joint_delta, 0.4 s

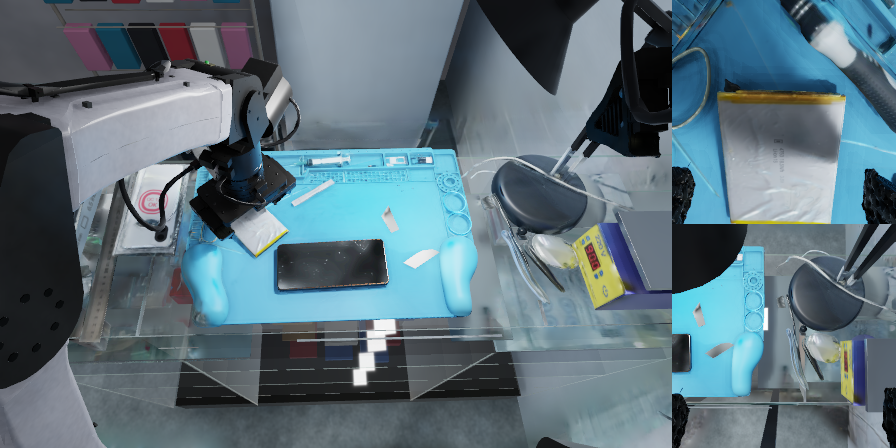R joints -13 76 99 -83 -6 -13, 276 -272 317, 49 0 -87, 2 -100 1, 94. L joints -21 116 82 -55 -6 -64, 362 112 37, 7 9 -99, 68 -74 -2, 85. Camera 54 -2 561, 48 -3 -87, -3 -100 2

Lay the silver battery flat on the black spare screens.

L500511469548500500499
